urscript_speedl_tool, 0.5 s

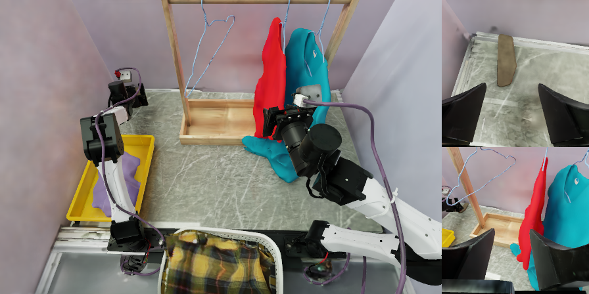R 137 459 426, -19 -7 98, 98 0 20, 61. L -421 801 825, -9 39 92, 99 -2 11, 85. Camera 884, -2 83 56, 100 2 0

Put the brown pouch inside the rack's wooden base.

speedl(in_tool([0.000, 0.000, 0.000, 0.00, 0.00, 0.00]), a=5) # right
rq_move(73) # right
speedl(in_tool([-0.010, -0.016, 0.061, 0.02, -0.01, 0.00]), a=5) # left
rq_move(2) # left
